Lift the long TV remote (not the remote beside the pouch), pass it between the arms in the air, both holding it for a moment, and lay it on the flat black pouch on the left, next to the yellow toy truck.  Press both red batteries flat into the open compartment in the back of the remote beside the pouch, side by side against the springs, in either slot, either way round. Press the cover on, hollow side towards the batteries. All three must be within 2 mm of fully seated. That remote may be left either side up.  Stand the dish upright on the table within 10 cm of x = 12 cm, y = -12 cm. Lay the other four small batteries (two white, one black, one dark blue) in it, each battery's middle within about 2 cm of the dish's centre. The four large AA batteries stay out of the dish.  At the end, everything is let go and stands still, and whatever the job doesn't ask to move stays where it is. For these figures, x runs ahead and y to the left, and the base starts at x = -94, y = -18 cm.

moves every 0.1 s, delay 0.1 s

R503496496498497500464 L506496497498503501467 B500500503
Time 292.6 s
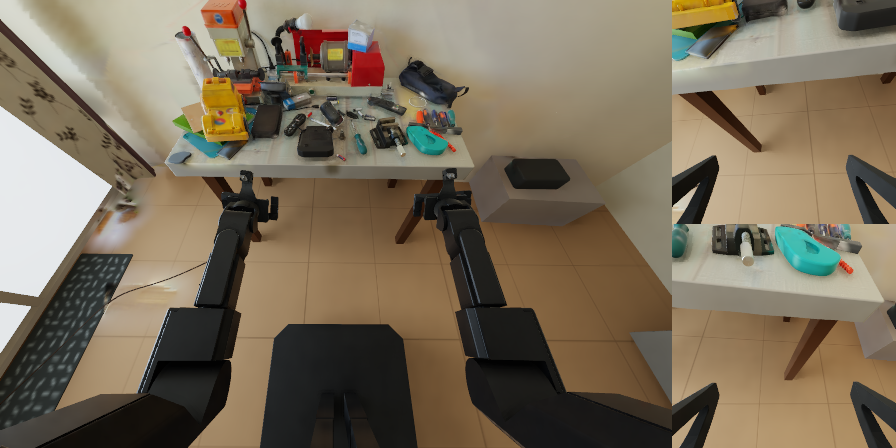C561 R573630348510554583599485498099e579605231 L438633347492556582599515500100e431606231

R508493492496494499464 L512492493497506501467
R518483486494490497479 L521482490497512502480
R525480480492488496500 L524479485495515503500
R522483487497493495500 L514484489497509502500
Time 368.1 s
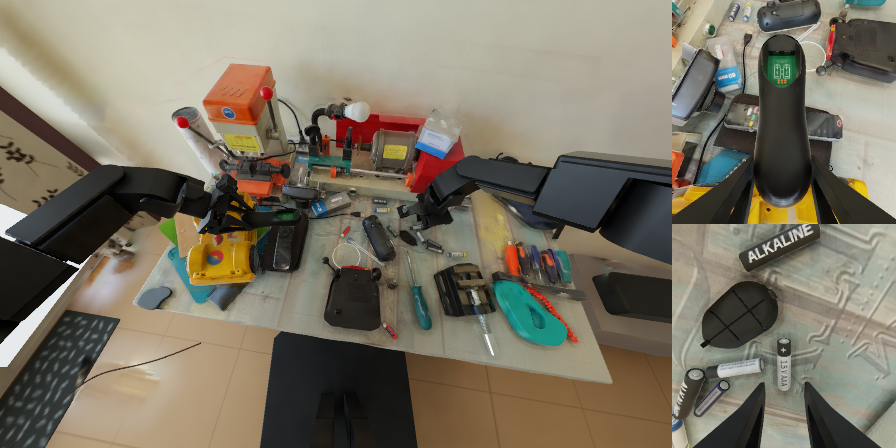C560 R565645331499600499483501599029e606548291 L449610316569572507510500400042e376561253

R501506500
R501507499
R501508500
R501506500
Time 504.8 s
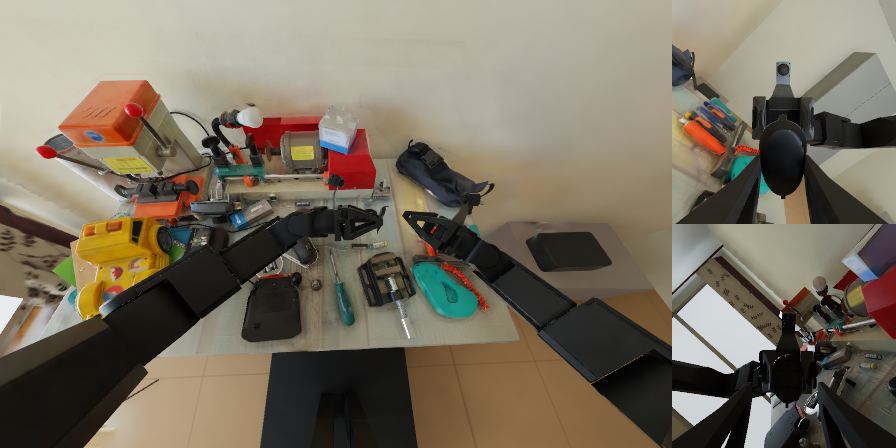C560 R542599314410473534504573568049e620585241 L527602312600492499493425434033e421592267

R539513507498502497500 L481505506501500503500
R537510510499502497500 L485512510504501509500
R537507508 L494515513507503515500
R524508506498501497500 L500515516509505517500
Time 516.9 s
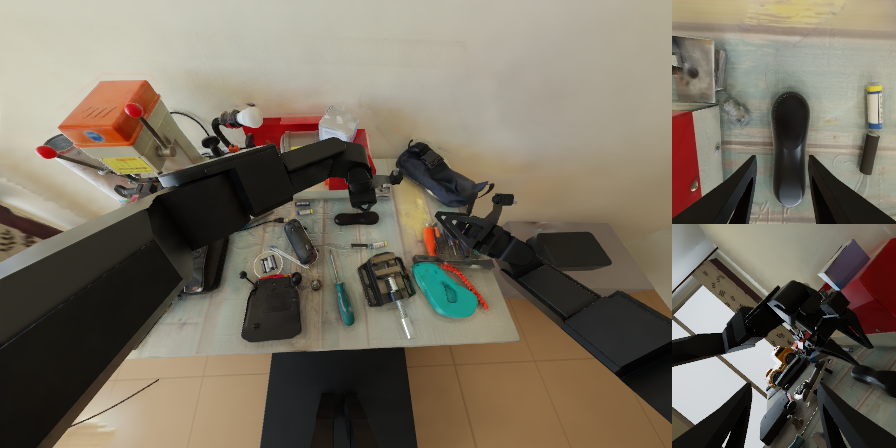C560 R560602317409477535506575566049e625579243 L523632343525597501508499400040e448563305

L501492498
L500497499
L500498499
L499498499
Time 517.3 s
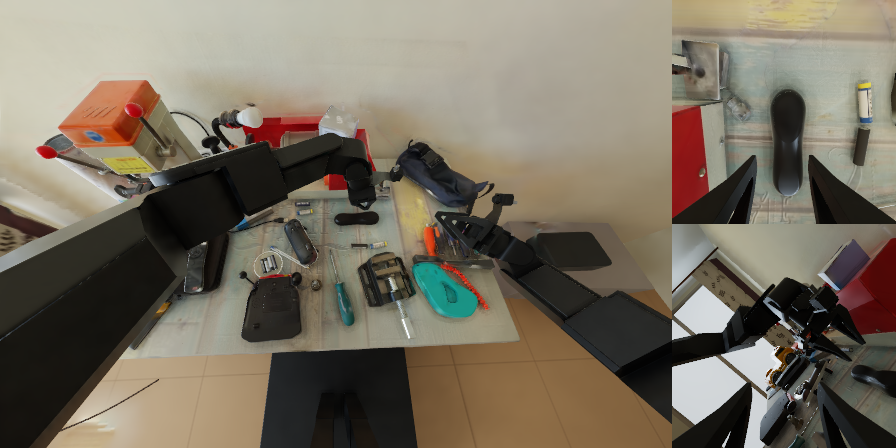C560 R560602317409477535506575566049e625579243 L523629343526597502507500400040e445562305

hold
hold
hold
hold
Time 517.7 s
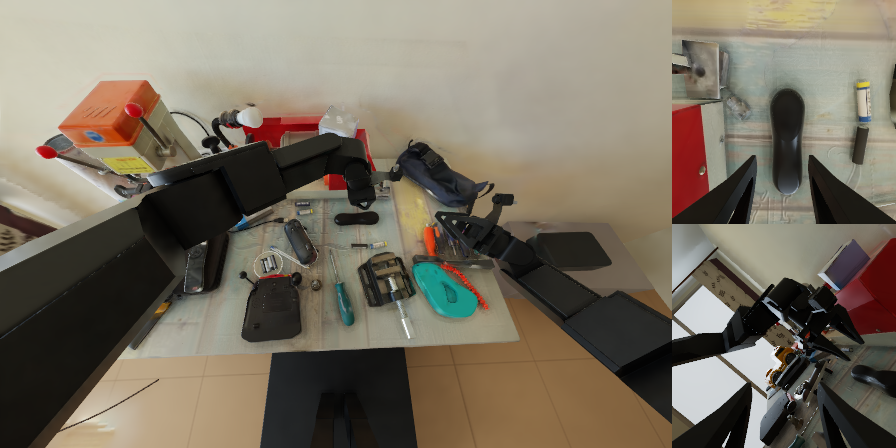C560 R560602317409477535506575566049e625579243 L522629343526597502507500400040e445562305

hold
hold
hold
hold
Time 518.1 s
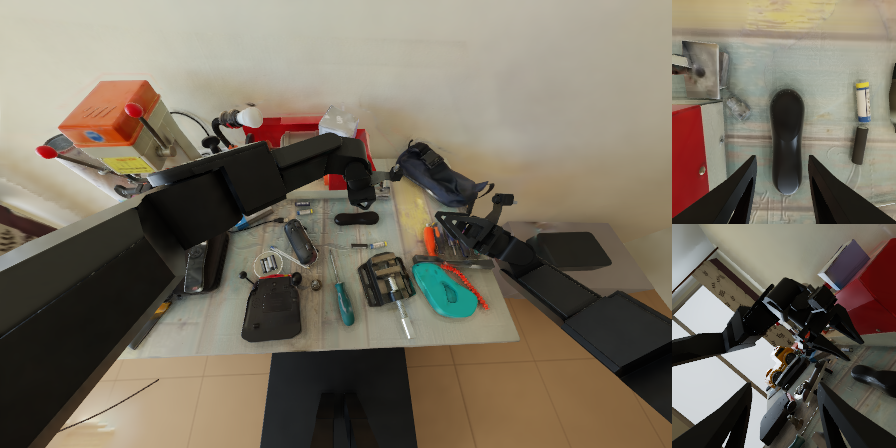C560 R560602317409477535506575566049e625579243 L522629343526596502507500400040e445562305

hold
hold
hold
hold
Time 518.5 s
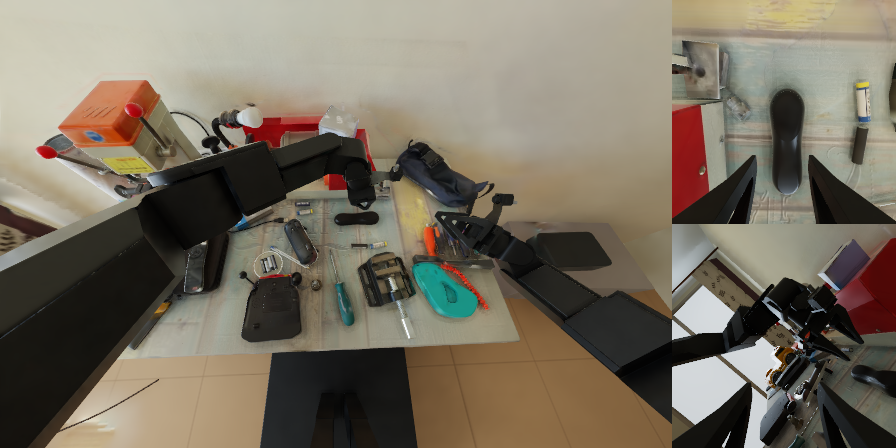C560 R560602317409477535506575566049e625579243 L522629343526596502507500400040e445562305

hold
hold
hold
hold
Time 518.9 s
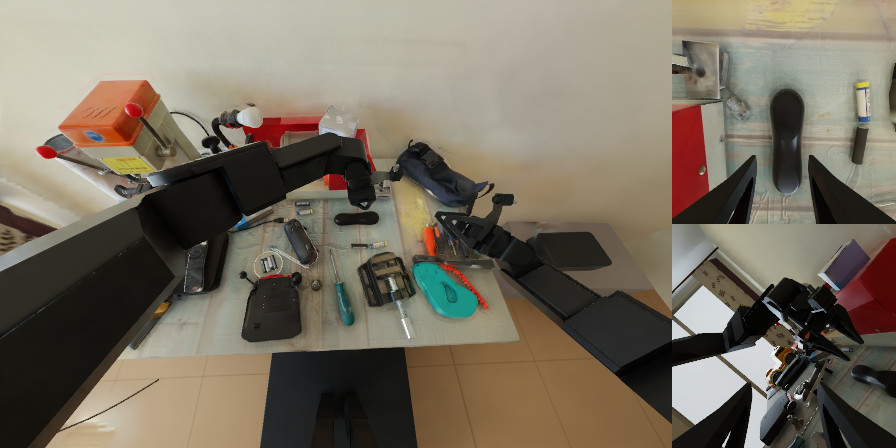C560 R560602317409477535506575566049e625579243 L522629343526596502507500400040e445562305

done
